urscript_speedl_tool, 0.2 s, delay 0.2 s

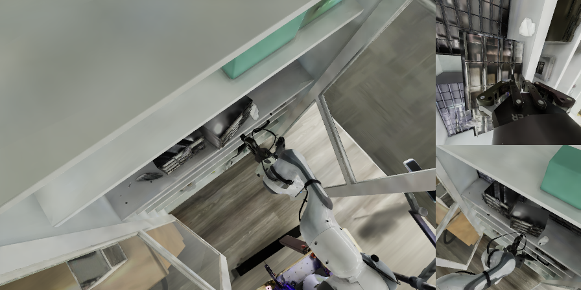R 121 1067 302, -59 34 73, 27 94 -22, 19. Camera 1124, 0 97 24, 100 0 0

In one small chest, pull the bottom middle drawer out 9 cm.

speedl(in_tool([-0.005, -0.001, 0.024, 0.00, 0.00, 0.00]), a=5)
rq_move(197)
